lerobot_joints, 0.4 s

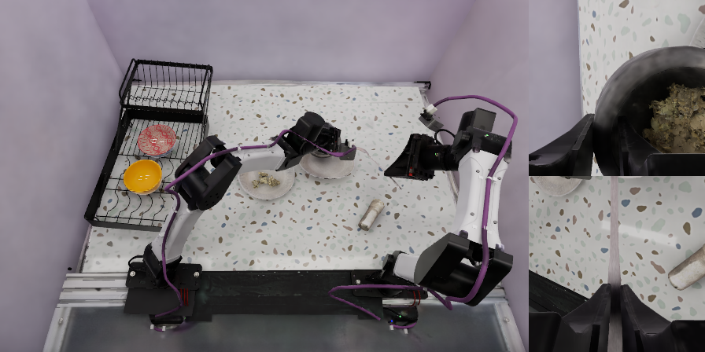R joints -22 71 71 -73 -44 -14, 233 -272 224, 44 56 -70, 13 -81 -57, 9. L joints -49 127 88 15 0 66, 437 -144 118, 60 -69 -40, -56 0 -83, 17. Camera -195 32 942, 49 1 -87, 4 -100 1
{"right_j1.pos": -21.8, "right_j2.pos": 71.2, "right_j3.pos": 70.8, "right_j4.pos": -73.0, "right_j5.pos": -43.7, "right_j6.pos": -13.8, "right_grip.pos": 11, "left_j1.pos": -48.9, "left_j2.pos": 126.6, "left_j3.pos": 88.5, "left_j4.pos": 14.6, "left_j5.pos": 0.0, "left_j6.pos": 65.6, "left_grip.pos": 19}

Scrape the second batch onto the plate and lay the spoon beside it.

{"right_j1.pos": -14.9, "right_j2.pos": 69.2, "right_j3.pos": 65.4, "right_j4.pos": -59.7, "right_j5.pos": -42.4, "right_j6.pos": -1.0, "right_grip.pos": 0, "left_j1.pos": -48.9, "left_j2.pos": 125.6, "left_j3.pos": 90.1, "left_j4.pos": 19.1, "left_j5.pos": 2.9, "left_j6.pos": 66.9, "left_grip.pos": 0}
